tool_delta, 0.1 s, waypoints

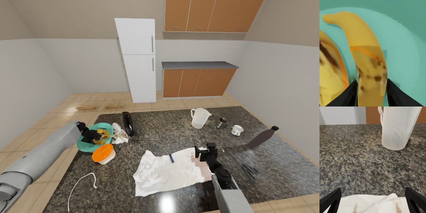R 309 624 305, -2 37 93, 100 -1 3, 90. L -526 713 390, 14 99 2, -23 5 -97, 40. Base. Camera 743, 1 64 77, 100 -1 0

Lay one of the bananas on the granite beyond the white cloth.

R500500500500500500499 L502502504500500500494
